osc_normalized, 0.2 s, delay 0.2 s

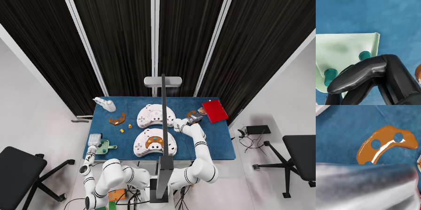R 513 -306 32, 16 9 -98, 74 -67 6, 63, tips -18 85 130, -30 135 144, -35 81 101, -52 80 94, -58 82 63. L 316 451 40, 26 -24 -93, 97 3 26, 42, tips 10 88 128, 24 122 147, 29 81 93, 42 77 76, 60 72 74. Camera -174 23 1278, 56 -1 -83, 1 -100 2

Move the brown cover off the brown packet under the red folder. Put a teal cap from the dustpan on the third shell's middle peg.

[-0.001, 0.001, -0.038, 0.000, 0.000, 0.000, -0.16, 0.000, 0.000, 0.000, 0.000, 0.000, 0.000, 0.000, 0.000, 0.000, 0.000, 0.000, 0.000, 0.000, 0.000, 0.000, 0.005, 0.002, -0.033, 0.000, 0.000, 0.000, 0.22, 0.000, 0.000, 0.000, 0.000, 0.000, 0.000, 0.000, 0.000, 0.000, 0.000, 0.000, 0.000, 0.000, 0.000, 0.000]
